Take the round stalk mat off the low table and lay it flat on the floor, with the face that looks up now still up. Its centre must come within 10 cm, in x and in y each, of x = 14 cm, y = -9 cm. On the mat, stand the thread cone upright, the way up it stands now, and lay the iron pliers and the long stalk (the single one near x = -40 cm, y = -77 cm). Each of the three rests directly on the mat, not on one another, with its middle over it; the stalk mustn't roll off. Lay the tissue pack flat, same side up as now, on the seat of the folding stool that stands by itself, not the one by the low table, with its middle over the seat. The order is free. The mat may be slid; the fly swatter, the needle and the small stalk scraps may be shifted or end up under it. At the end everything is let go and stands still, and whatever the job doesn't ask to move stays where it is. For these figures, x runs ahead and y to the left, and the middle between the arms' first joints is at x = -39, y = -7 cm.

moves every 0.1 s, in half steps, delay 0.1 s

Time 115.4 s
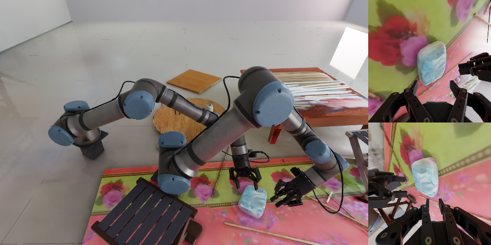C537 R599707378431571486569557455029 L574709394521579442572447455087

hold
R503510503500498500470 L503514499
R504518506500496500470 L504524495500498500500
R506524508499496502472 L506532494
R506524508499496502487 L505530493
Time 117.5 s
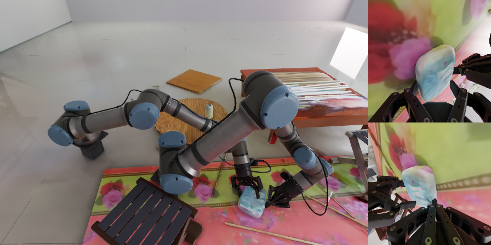C537 R594722383431570483569558457000 L578721391522579443572447455087

R496498505
R499498504 L497490501496500494500
R499498504 L497482501492500487500
L495470502488500481500
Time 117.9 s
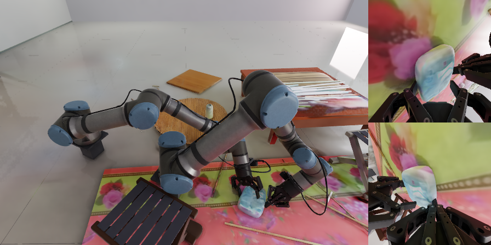C537 R593722383431571483569558457000 L578721391524577441571444456087

L499462504488498481500
L501470504491498489500
L503472503493500489500
L503472503493500489500
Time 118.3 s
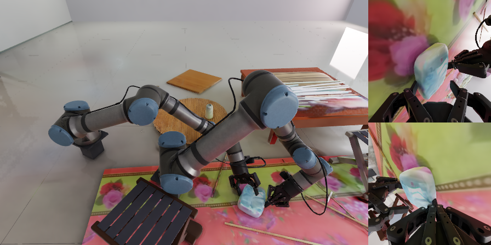C537 R593721384431571484569558457000 L577717391531571437566436460087

L501470503494500487500
L503472503493500489500
L503472503493500489500
L504472501493500489500
